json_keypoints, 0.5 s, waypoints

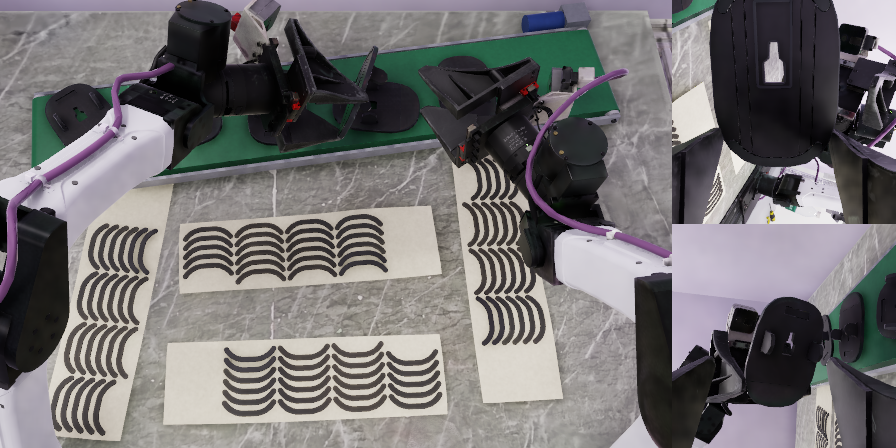R 462 -126 195, 84 54 -3, 7 -16 -98, 86. L 443 -16 177, 32 -88 -34, 5 -35 94, 80. Camera 2 -5 863, 39 -1 -92, 3 -100 2
{"right": {"points": [360.4, -190.3, 198.6, 457.9, -117.4, 247.4, 465.2, -134.3, 143.1]}, "left": {"points": [404.8, 90.1, 218.4, 445.1, -33.3, 223.8, 440.3, 1.2, 130.5]}}

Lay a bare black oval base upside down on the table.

{"right": {"points": [402.4, -201.2, 180.8, 461.2, -92.3, 219.6, 501.4, -129.5, 137.6]}, "left": {"points": [387.7, 109.9, 243.1, 444.9, 3.9, 201.6, 451.3, 64.8, 142.3]}}
